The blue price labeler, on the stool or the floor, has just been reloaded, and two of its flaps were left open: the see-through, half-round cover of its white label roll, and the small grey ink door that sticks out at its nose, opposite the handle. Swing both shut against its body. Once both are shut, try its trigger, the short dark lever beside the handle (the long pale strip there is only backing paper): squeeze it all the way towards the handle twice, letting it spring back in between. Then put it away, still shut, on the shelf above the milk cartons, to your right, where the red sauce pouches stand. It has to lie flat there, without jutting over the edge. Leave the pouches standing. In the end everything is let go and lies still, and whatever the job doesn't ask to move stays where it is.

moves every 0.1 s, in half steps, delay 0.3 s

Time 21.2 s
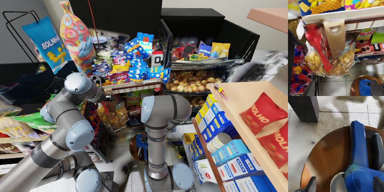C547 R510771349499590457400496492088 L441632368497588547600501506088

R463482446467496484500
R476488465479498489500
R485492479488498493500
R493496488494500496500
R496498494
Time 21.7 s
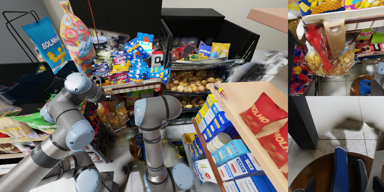C547 R502769339508578438400503490088 L441632368497588547600501506088

R498500496
hold
hold
hold
hold
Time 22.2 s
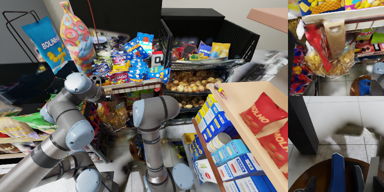C547 R501768337510576436401505490088 L441632368497588547600501506088

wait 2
R500510500
R498518500
R498520502
R498524502
R498526500500502500500
R498526500
R500522500
R500520500
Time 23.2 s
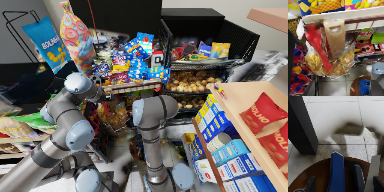C547 R501771337510576435401505490088 L441632368497588547600501506088

R500518500
R500518502
R500518502
R500516502500502500500
R500512502
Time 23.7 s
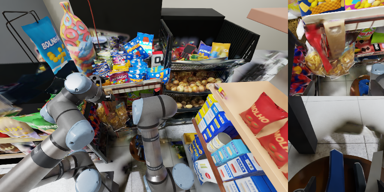C547 R500774336510575435401505491088 L441632368497588547600501506088

R500512500
R500510500
R500510500
R500510502
R500510502
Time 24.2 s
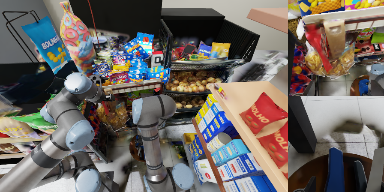C547 R500776336509575435400505491088 L441632368497588547600501506088

R500510502
R500510502
R500508502500502500500
R500508502
R500508500
